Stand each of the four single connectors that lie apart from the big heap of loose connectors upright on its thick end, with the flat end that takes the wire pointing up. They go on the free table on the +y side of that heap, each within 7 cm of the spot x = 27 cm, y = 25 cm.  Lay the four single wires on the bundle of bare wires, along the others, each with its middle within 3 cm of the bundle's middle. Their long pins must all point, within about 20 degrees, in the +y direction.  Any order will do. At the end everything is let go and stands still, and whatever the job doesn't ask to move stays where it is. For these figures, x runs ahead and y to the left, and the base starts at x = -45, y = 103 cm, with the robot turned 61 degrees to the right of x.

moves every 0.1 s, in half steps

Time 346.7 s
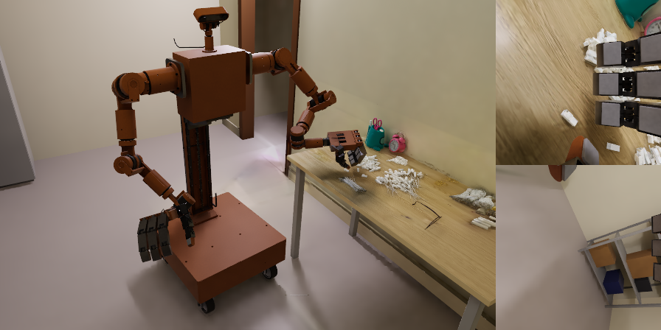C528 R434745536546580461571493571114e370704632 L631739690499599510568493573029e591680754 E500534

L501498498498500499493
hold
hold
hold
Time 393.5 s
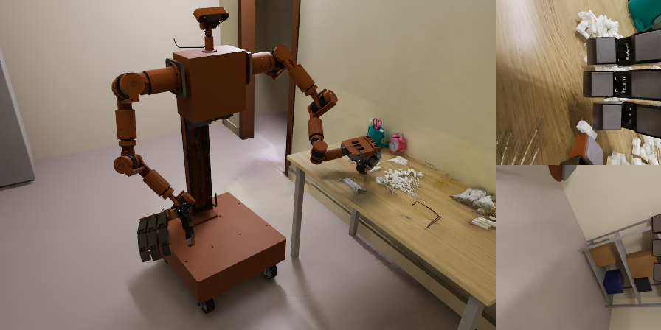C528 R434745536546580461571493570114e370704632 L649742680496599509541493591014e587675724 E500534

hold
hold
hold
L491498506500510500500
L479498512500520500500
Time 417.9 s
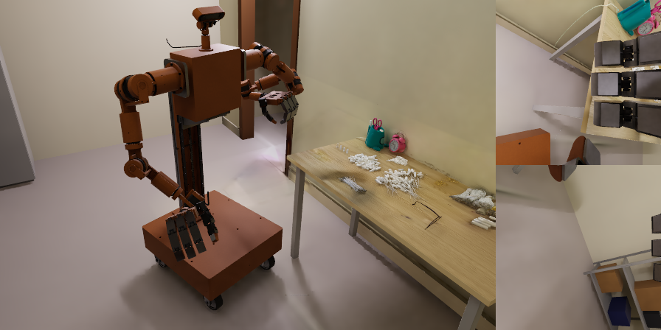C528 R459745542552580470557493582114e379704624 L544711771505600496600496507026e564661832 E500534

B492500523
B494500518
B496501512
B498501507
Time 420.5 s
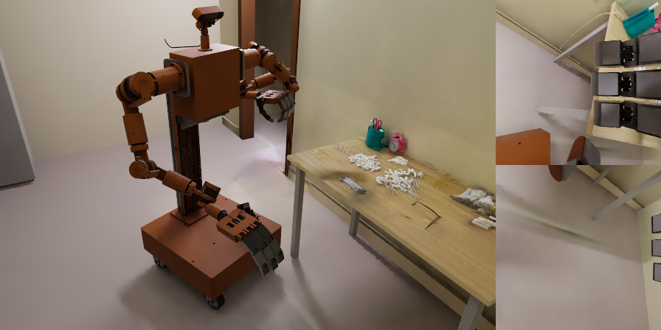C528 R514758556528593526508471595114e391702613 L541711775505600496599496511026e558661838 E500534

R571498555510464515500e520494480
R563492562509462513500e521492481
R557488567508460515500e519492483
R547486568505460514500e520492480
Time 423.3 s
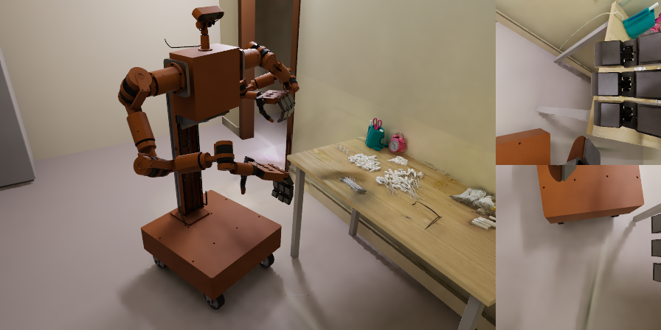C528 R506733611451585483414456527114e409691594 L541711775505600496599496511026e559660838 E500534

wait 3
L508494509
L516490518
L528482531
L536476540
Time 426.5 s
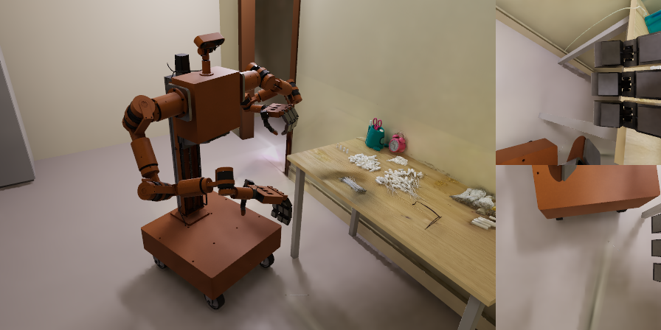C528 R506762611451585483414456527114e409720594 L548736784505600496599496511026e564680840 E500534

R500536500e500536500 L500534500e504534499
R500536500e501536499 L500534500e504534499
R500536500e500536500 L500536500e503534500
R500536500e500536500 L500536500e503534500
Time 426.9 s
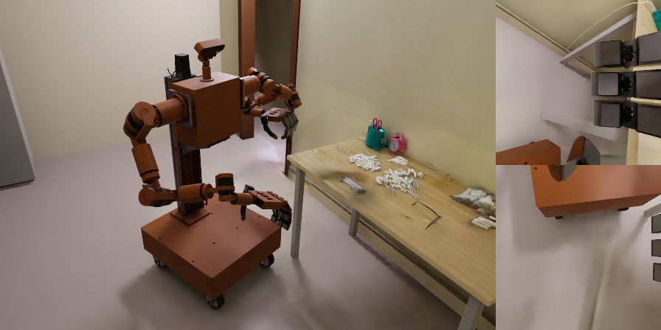C528 R506769610451585483414456527114e409727594 L548743784505600496599496510026e564687840 E500534

R500536500e500536500 L500536500e503534500
R500536500e500536500 L500536500e503534500
R500536500e500536500 L500536500e503534500
R500536500e501536499 L500536500e503534500
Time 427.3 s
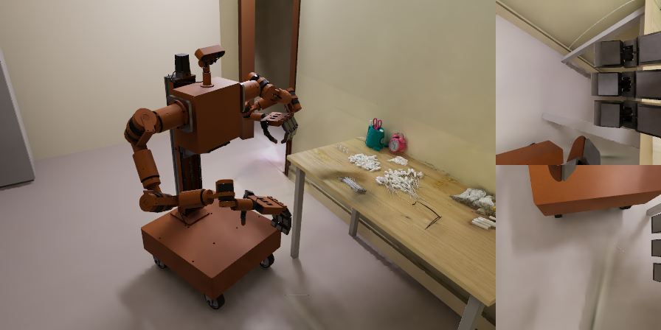C528 R506776610451585483414456527114e409734594 L548750784505600496599496511026e564694840 E500534

R500536500e501536499 L500536500e503534500
R500536500e500536500 L500536500e504534499
R500536500e500536500 L500536500e504534499
R500536500e501536499 L500536500e503534500
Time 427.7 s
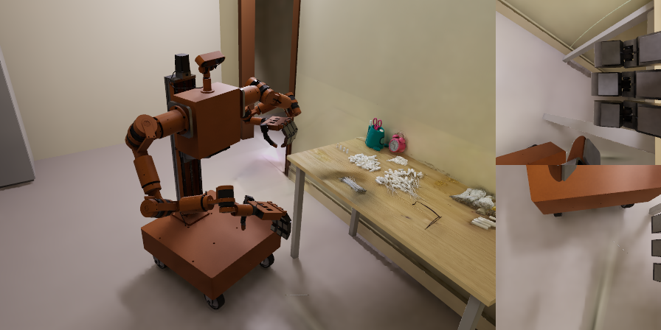C528 R506783610451585483414456527114e409741594 L548757784505600496599496511026e564701840 E500534

R500536500e500536500 L500536500e503534500
R500536500e500536500 L500536500e503534500
R500536500e500536500 L500536500e504534499
R500536500e500536500 L500536500e504534499
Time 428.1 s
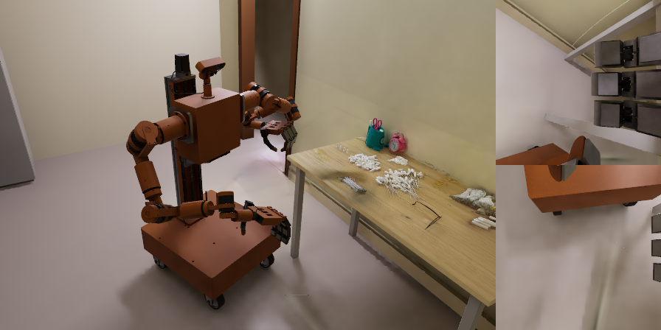C528 R506790611451585483414456527114e409748594 L548764784505600496599496511026e564708840 E500534

R500536500e500536500 L500534500e503534500
R500536500e500536500 L500534500e503532500
R500536500e500536500 L500536500e503534500
R500536500e500536500 L500536500e503534500
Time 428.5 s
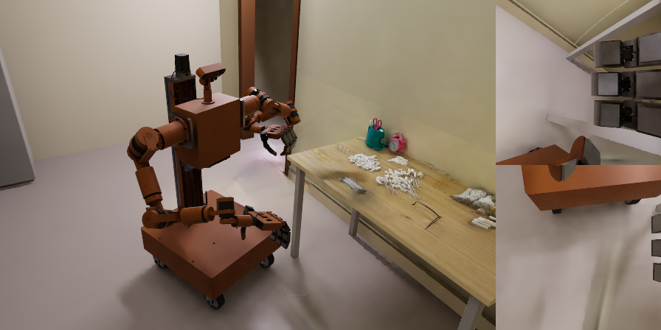C528 R506797610451585483414456527114e409755594 L548771784505600496599496511026e564715840 E500534

R500536500e500536500 L501536499e504534499
R500536500e500536500 L500536500e504534499
R500536500e500538500 L500536500e503534500
R500536500e500538500 L500536500e503534500
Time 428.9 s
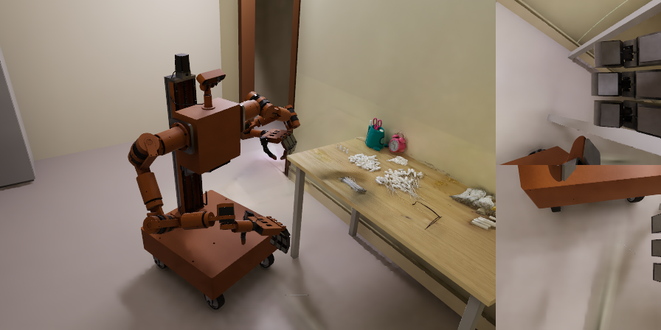C528 R506805610451585483414456527114e409762594 L548778784505600496599496511026e564722840 E500534

R500536500e500536500 L500536500e503534500
R500536500e500536500 L500536500e503534500
R500534500e500536500 L500536500e504534499
R500536500e500536500 L500536500e504534499
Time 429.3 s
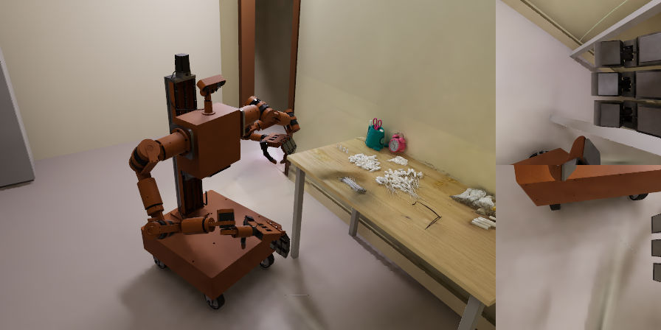C528 R506812610451585483414456527114e409770594 L548786784505600496599496511026e564730840 E500534

R500536500e500536500 L500536500e503534500
R500536500e500536500 L500536500e503534500
R500536500e500536500 L500536500e503534500
R500536500e500536500 L500536500e503534500
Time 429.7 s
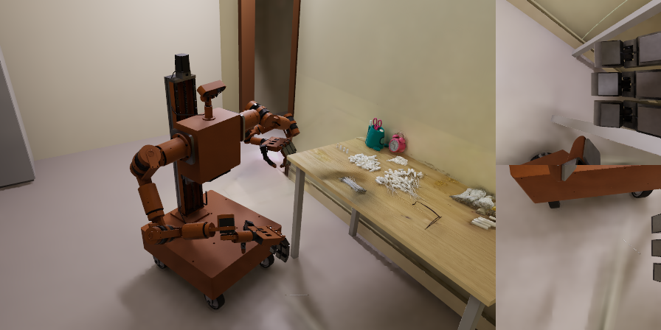C528 R506819610451585483414456527114e409776594 L548792784505600496599496511026e564736840 E500534

R500536500e500536500 L500536500e504534499
R500536500e501536499 L500534500e504534499
R500536500e500536500 L500534500e503532500
R500534500e501536499 L501536501e503532500
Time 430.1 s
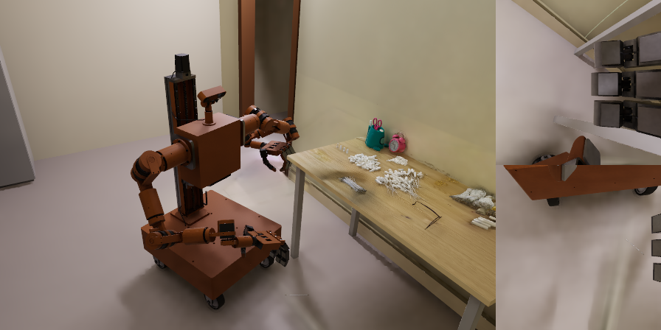C528 R506825610451585483414456527114e409783594 L548799784505600496599496510026e564742840 E500534

R500534500e500536500 L500536500e503534500
R500524500e500524500 L500524500e503522500
R500512500e500512500 L500512500e503510500
R500506500e500508500 L500506500e503504500
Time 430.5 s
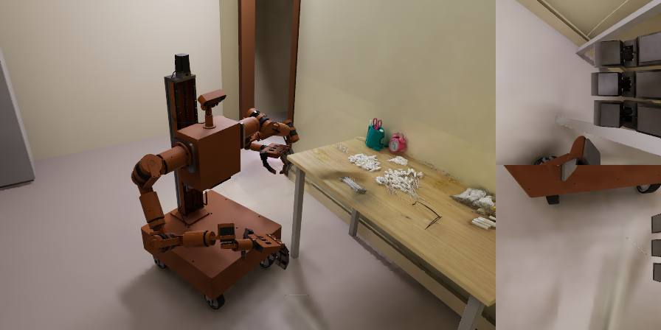C528 R506829610451585483414456527114e409787594 L548803784505600496599496511026e564746840 E500534

R500506500e501508499 L500506500e503506500
R500506500e500510497 L500506500e503506500
R500506500e500512497 L500506500e504506502
R500506500e501510499 L500508500e503506500
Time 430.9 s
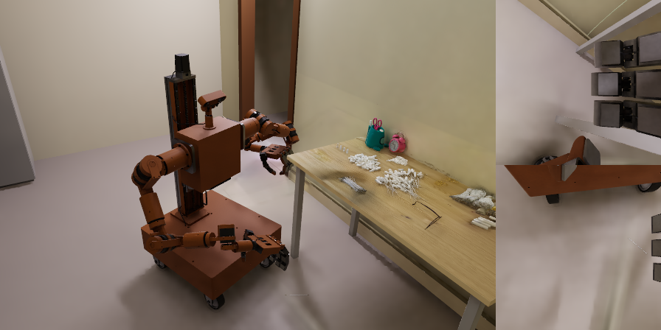C528 R506831610451585483414456527114e409788594 L548804784505600496599496510026e564748840 E500534

R499506501e500508500 L500504500e503504500
R500506500e501510499 L500504500e503504500
R500506500e501510499 L500506500e504504502
R500506500e501508499 L500508500e503506500
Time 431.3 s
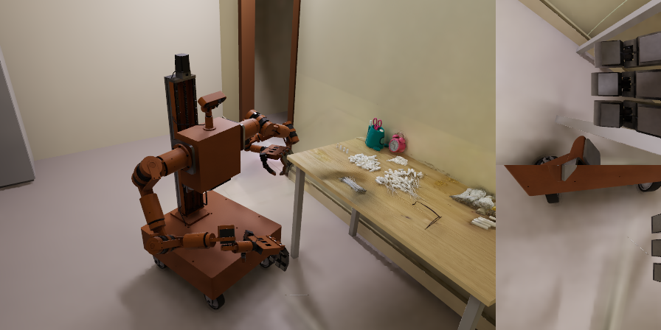C528 R506832610451585483414456527114e409789594 L548805784505600496599496510026e564749840 E500534

R501504501e501506499 L500506500e503504500
R500506500e501508499 L500506500e503504500
R500506500e501510499 L500506500e503504500
R500506500e501512499 L500506500e504506502
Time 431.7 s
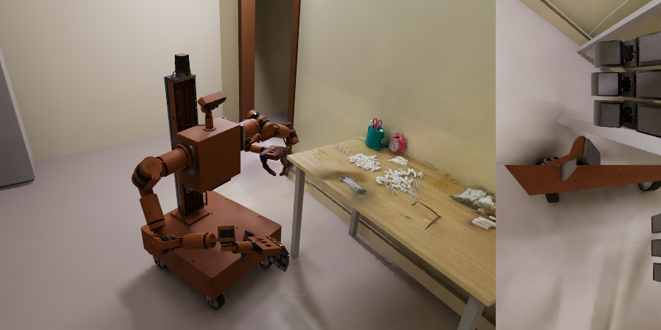C528 R506833610451585483414456527114e409790594 L548806784505600496599496510026e564750840 E500534

R500506500e501508499 L500504500e503504500
Re501502499 Le503500500
Re501502499 Le503500500
Re501502499 Le503500500
Re501504499 Le503500500
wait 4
R500514500e500514500 L500516500e503512500
R500530500e500528500 L500530500e503526500
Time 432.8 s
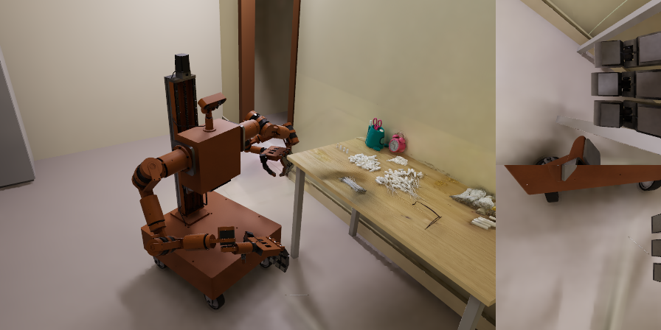C528 R506834610451585483414456527114e409792594 L548808784505600496599496510026e564752840 E500534

R500536500e500536500 L500536500e503534500
R500536500e500536500 L500536500e503534500
R500536500e500536500 L500536500e503534500
R500536500e500536500 L500536500e503534500
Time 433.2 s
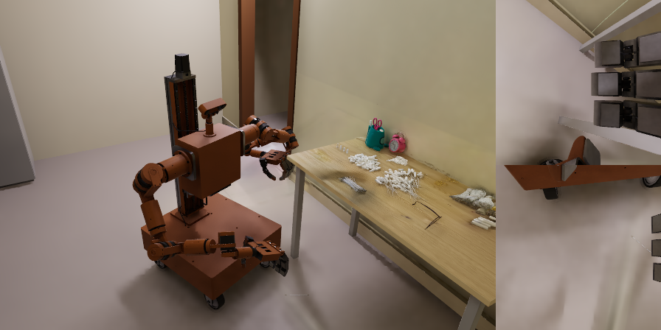C528 R506841610451585483414456527114e409799594 L548815784505600496599496510026e564759840 E500534

R500536500e500536500 L500536500e504534499
R500536500e500536500 L500536500e503534500
R500536500e500536500 L500534500e503534500
R500536500e500536500 L500534500e503534500
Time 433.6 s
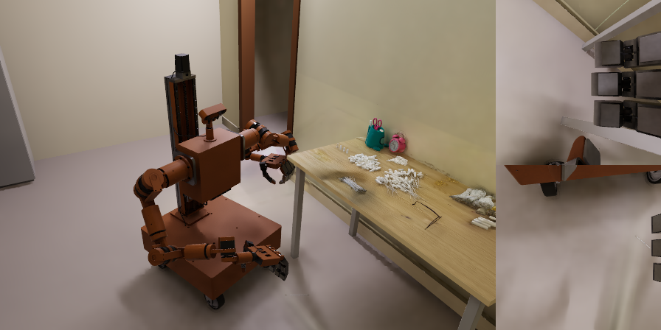C528 R506848610451585483414456527114e409806594 L548822784505600496599496510026e564766840 E500534

R500536500e500536500 L500536500e503534500
R500536500e500536500 L500536500e503534500
R500536500e500536500 L500536500e503534500
R499536499e501536499 L500536500e503534500
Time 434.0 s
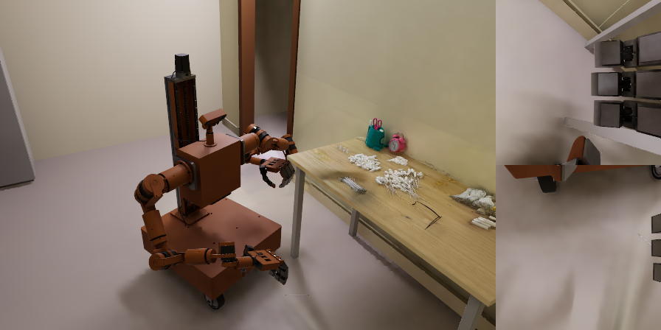C528 R506855610451585483414456527114e409813594 L548829784505600496599496510026e564773840 E500534

R500536500e500536500 L500536500e503534500
R500536500e501536499 L500536500e504534499
R500536500e501536499 L500536500e504536499
R500536500e501536499 L500536500e503534500
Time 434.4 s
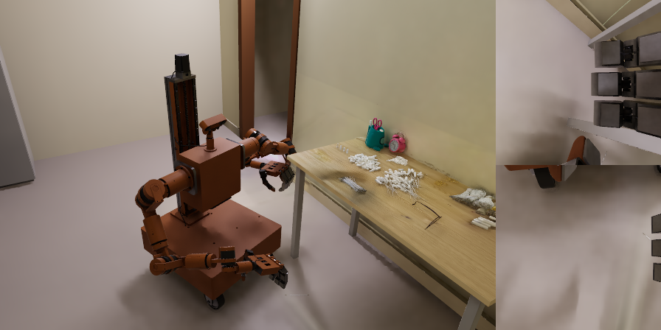C528 R506862610451585483414456527114e409820594 L548836784504600496599496510026e564780840 E500534

R500536500e500536500 L500536500e503534500
R500536500e500536500 L500536500e503534500
R500536500e500536500 L500536500e503534500
R500536500e500536500 L500536500e503534500
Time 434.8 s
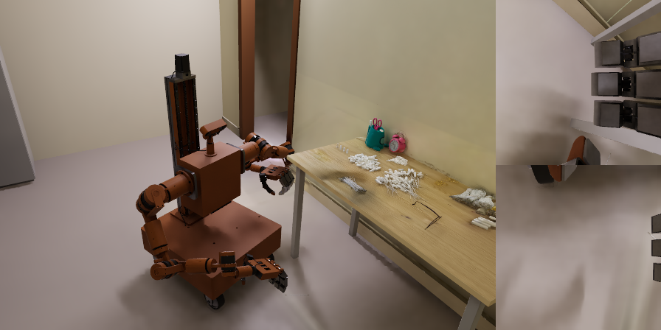C528 R506870610451585483414456527114e409826594 L548843784504600496599496510026e564786840 E500534

R500534500e500536500 L500536500e503534500
R500524500e500524500 L500524500e503522500
R500512500e500512500 L500512500e503510500
R500506500e500506500 L500506500e503504500
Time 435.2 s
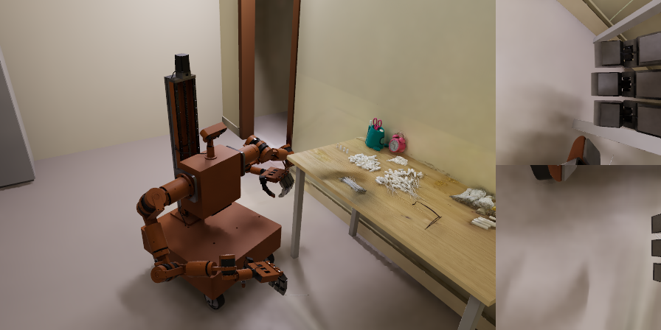C528 R506873610451585482414456527114e409830594 L548847784504600496599496511026e564790840 E500534

R500506500e501508499 L500506500e503504500
R500506500e501510499 L500506500e503506500
R500506500e501512499 L500504500e504506502
R500508500e501510499 L500506500e503506500
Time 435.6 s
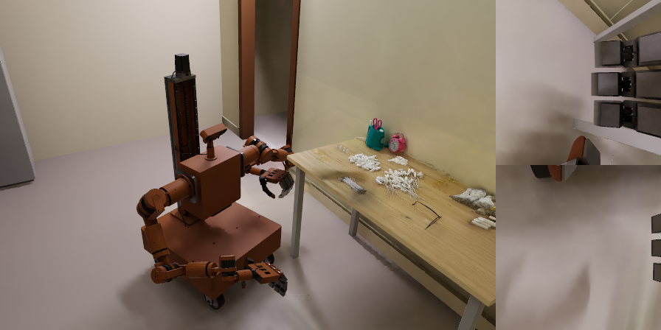C528 R506875610451585483414456527114e409832594 L548848784505600496599496510026e564792840 E500534

R500504500e501508499 L500506500e503504500
R500506500e501508499 L500506500e503504500
R500506500e500510497 L500506500e503504500
R500506500e500512497 L500506500e504506502
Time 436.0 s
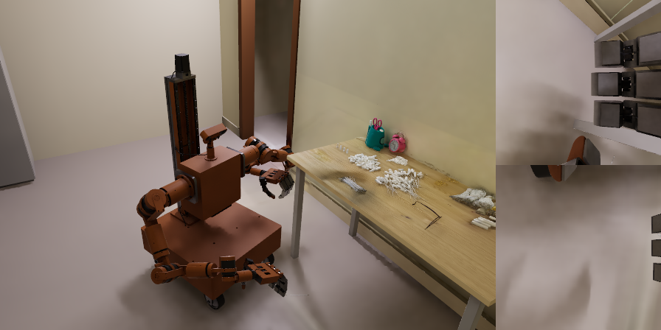C528 R506876610451585483414456527114e409832594 L548849784505600496599496510026e564793840 E500534

R500506500e501510499 L500508500e503506500
R500506500e500508500 L500506500e503504500
R500506500e501510499 L500504500e503504500
Re500508497 Le504502502
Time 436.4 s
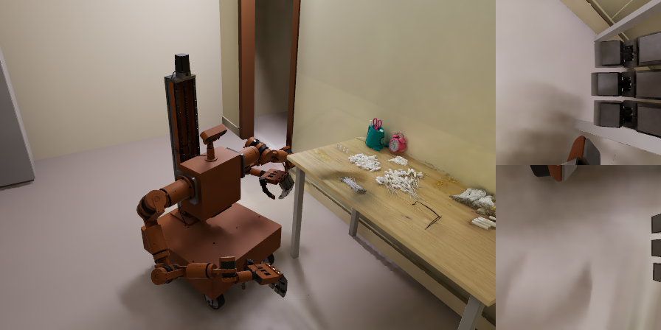C528 R506877610451585483414456527114e409833594 L548850784505600496599496510026e564793840 E500534

Re501504499 Le503502500
Re500500500 Le501500499
Re500500500 Le501498499
Re500500500 Le503498500
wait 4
R507500510
R514500519
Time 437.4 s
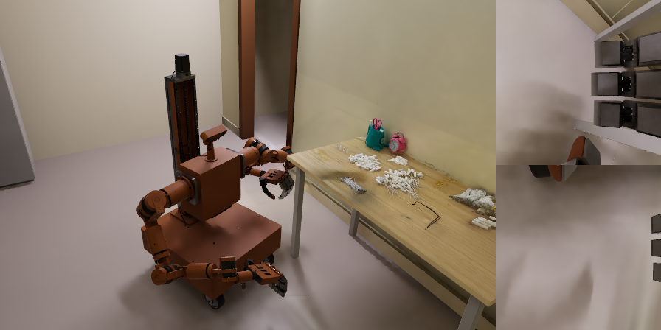C528 R507877611451585483414456527114e410834595 L548850784505600496599496510026e564794840 E500534

R533502540
R548502559
R562500579499500501500
R572500589
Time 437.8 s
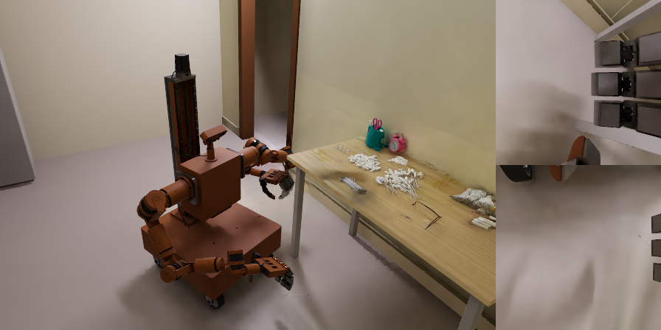C528 R517877625450585483415455527114e418833601 L548850784505600496599496510026e564794840 E500534

R570498587497500500500
R564498580
R553498565499500501500
R542498553
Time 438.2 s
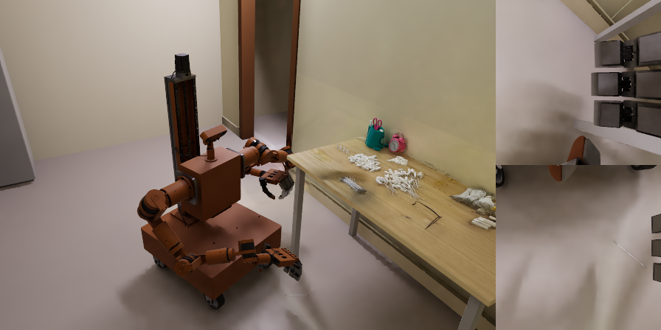C528 R529876641449584482415455528114e429830610 L548850784505600496599496510026e564794840 E500534

R528500534
R517502519
R508500509
hold
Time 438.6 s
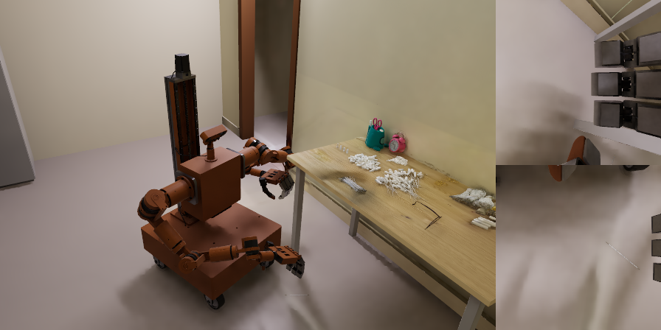C528 R532876644449584482415455528114e432829612 L548850784505600496599496510026e564794840 E500534

hold
hold
R497514500499502501500
R496526501
R493550501497504503500
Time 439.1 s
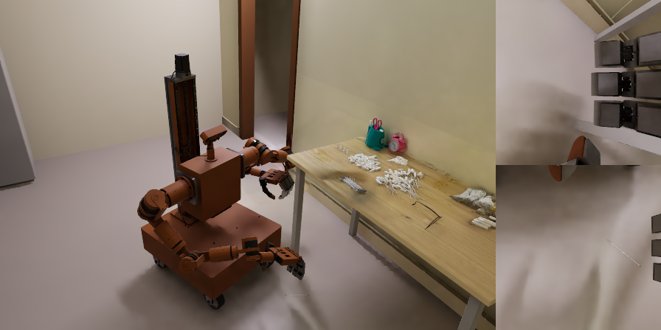C528 R533879643449584482416455530114e432829613 L548850784505600496599496510026e564794840 E500534

R489568502496506504500
R484578503497506505500
R484580503497508505500
R487570504497508505500
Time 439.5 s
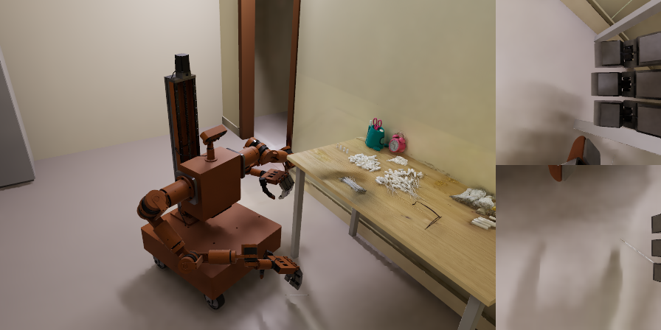C528 R530895644445581482419453535114e429832616 L548850784505600496599496510026e564794840 E500534

R490564504498506504500e493508501
R493544504e495504494
R494528503
R497514500
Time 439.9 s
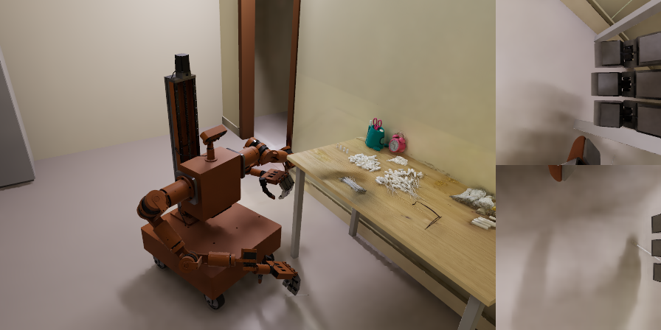C528 R528904645443580483421452537114e428833617 L548850784505600496599496510026e564794840 E500534

R500504500
hold
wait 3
R500510500
R499518499
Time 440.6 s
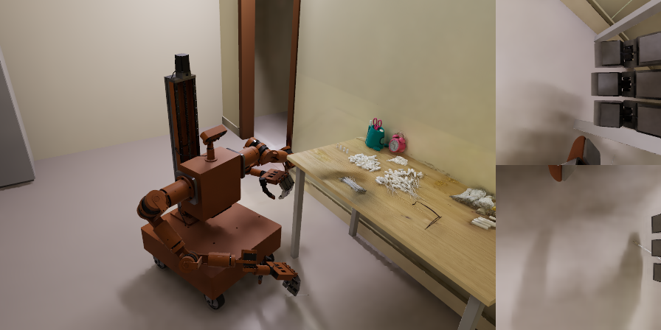C528 R528905644443580483421452537114e428833617 L548850784505600496599496510026e564794840 E500534

R499522501
R499526501
R500522500
R500516500
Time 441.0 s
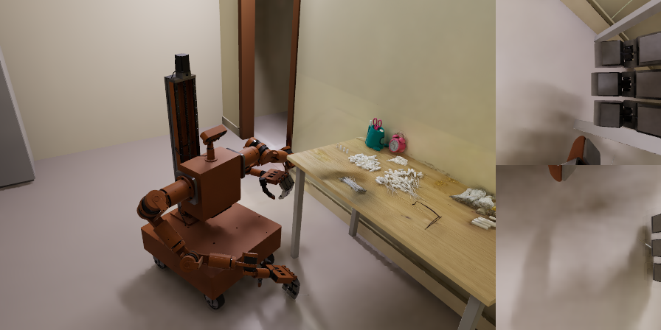C528 R528910644443580483421452537114e429833618 L548850784505600496599496510026e564794840 E500534

R501508501
hold
hold
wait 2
R500504500
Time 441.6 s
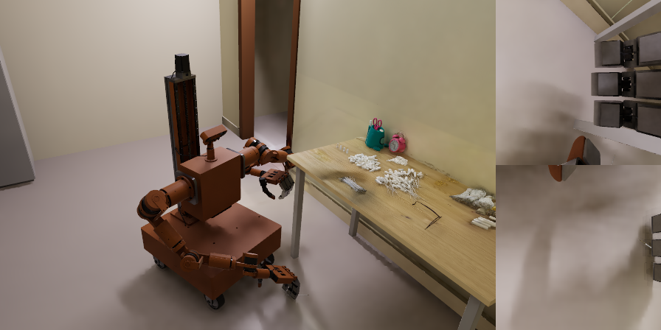C528 R528911644443580483421451537114e429833618 L548850784505600496599496510026e564794840 E500534

R500508500
R499508501
R499508501
R500506500
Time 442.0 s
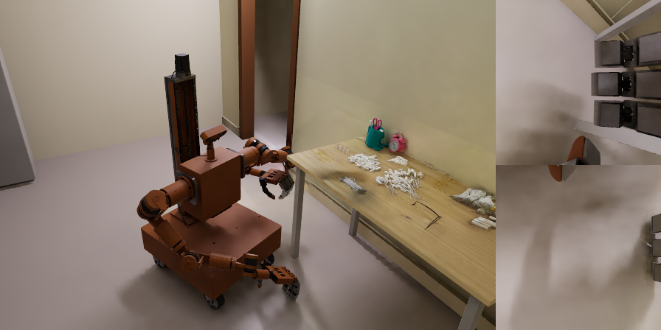C528 R528912644443580483421452537114e429833618 L548850784505600496599496510026e564794840 E500534

hold
hold
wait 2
R500504500
R500506500
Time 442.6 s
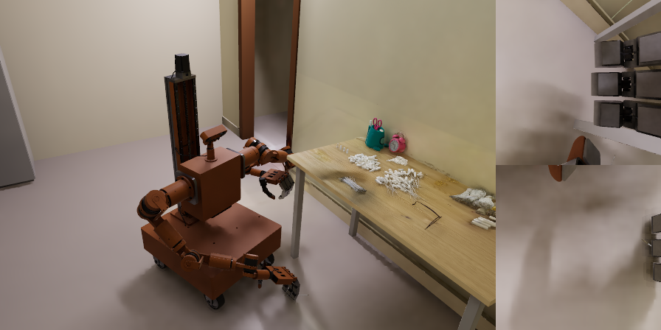C528 R528913645443580483421451537114e430832619 L548850784505600496599496510026e564794840 E500534

R500506500
R500504500
hold
hold
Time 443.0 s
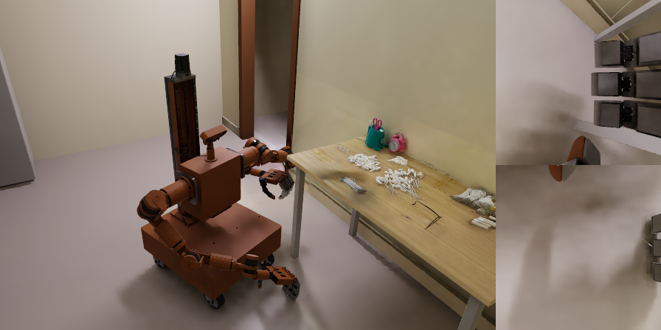C528 R528913645443580483421451537114e430832619 L548850784505600496599496510026e564794840 E500534

hold
R500504500
R500506500
R492506494
R484504488499498501500
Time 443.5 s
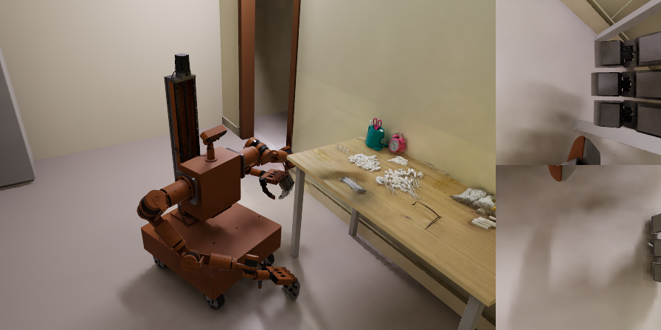C528 R528913644443581483420452537114e429832618 L548850784505600496599496510026e564794840 E500534

R476504479499496501500
R473502476500494500500
R471502464500490500500
R469502453500488500500
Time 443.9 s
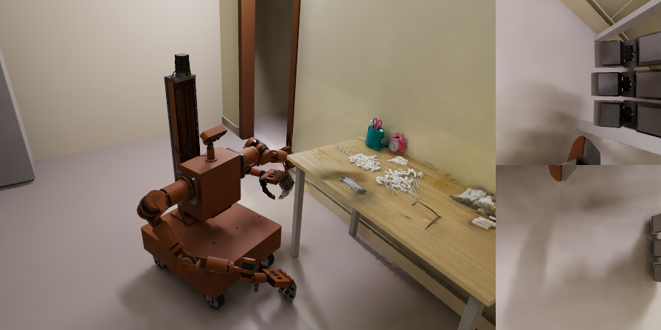C528 R522913638444580479418452532114e426834614 L548850784505600496599496510026e564794840 E500534

R469502450500486500500
R469502450500486500500
R469500450501486501500
R469500450500486500500
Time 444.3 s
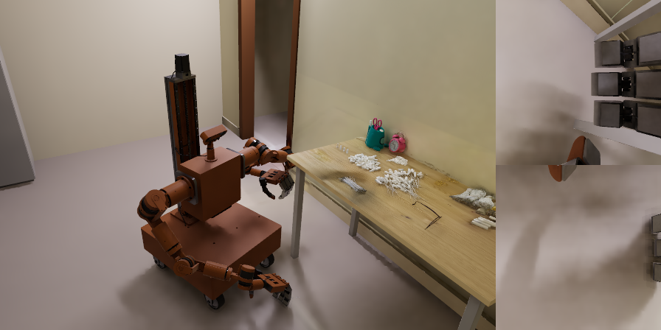C528 R515914628447580473415452523114e425832607 L548850784505600496599496510026e564794840 E500534

R469500450500486500500
R469502450501486501500
R470502452500486500500
R470500452500486500500
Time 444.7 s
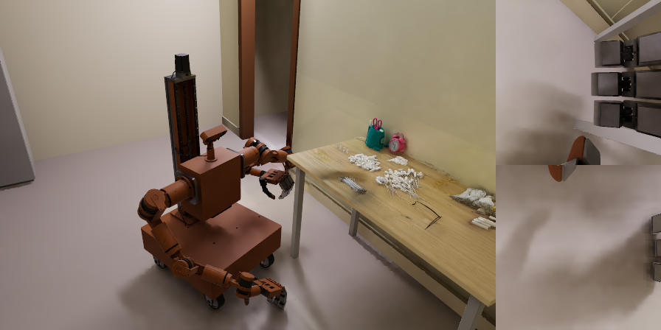C528 R509914618450580467413452514114e426830601 L548850784505600496599496510026e564794840 E500534

R478500463500488500500
R484500474500492500500
R492500488
hold
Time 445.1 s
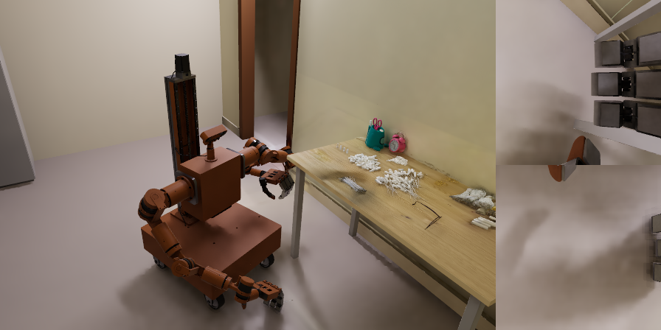C528 R506914613452580465413452510114e426828599 L548850784505600496599496510026e564794840 E500534

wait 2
B496497500
B493494500
B490491500
B488489500
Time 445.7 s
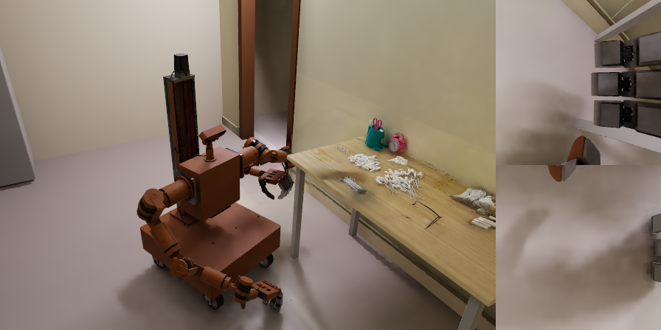C528 R503914613452580465413452510114e424828599 L546850784505600496599496510026e562794840 E500534

B487488500
B487487500
B487487500
B487487500
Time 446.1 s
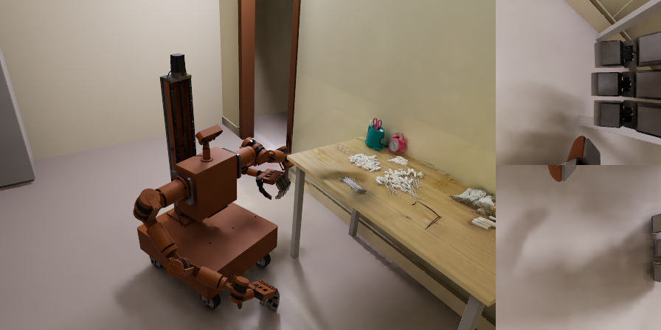C528 R500914613452580465413452510114e421828599 L542850784505600496599496510026e558794840 E500534

B491490500
B494494500
hold
hold
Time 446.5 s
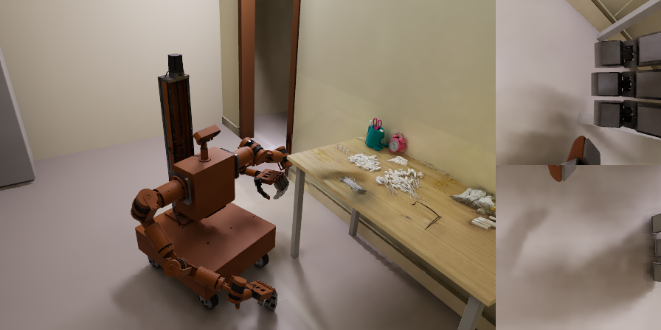C528 R497914613452580465413452510114e418828599 L540850783505600496599496510026e555794840 E500534

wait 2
B494498500
B490497500
B485497500
B482497500
B481497500
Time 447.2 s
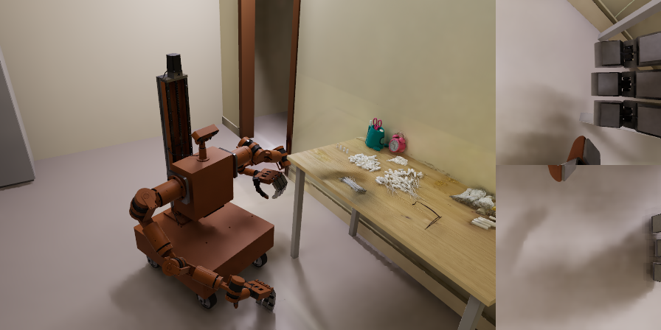C528 R494914615452580465413452510114e415828600 L537850785505600496599496510026e553794841 E500534

B481497500
B481497501
B482497500
B482497500
